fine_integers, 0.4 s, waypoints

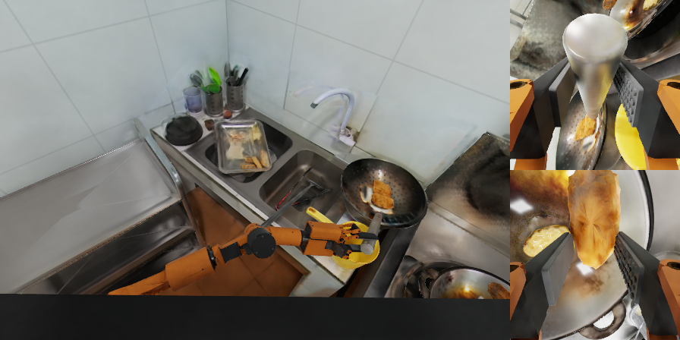R 172 -698 166, 6 -35 -93, 32 -88 35, 36. L 314 -334 225, 4 -97 -22, -50 18 -85, 31. Base. Camera 59 1 858, 62 -3 -79, 0 -100 4
17222,-69839,16553,27384,4633,-21,3643,31371,-33355,22451,6141,-21680,17431,3144,0,0,0

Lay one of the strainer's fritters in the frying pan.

13544,-71688,15772,26850,5207,-97,3369,31415,-33346,22451,6143,-21677,17430,2594,1,0,-12
